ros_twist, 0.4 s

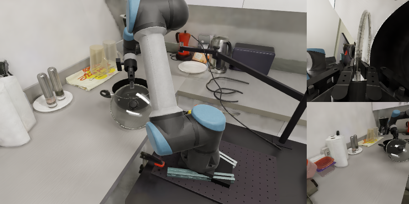R 218 437 163, -73 -46 -51, 43 27 -86, 10. Camera -521 -38 675, 74 35 -58, 43 -91 0

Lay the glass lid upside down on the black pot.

twist: {linear: {x: -0.001, y: 0.000, z: 0.047}, angular: {x: 0.02, y: -0.01, z: 0.00}}
gripper: {position: 0.000}
